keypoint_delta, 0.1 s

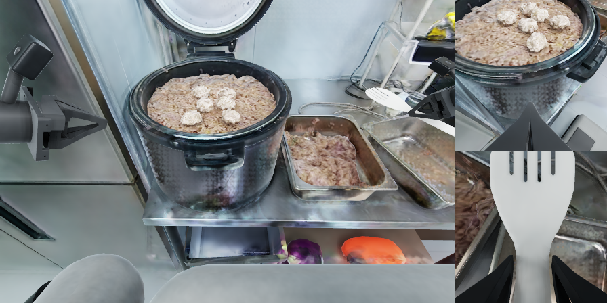R 535 370 524, -30 79 54, 88 0 47, 35. L -211 233 292, 64 50 59, 68 1 -74, 0. Base. Camera 571, 0 71 70, 100 0 0

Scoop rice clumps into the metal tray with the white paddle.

R490489509512498507489497495 L500500500 B500500501
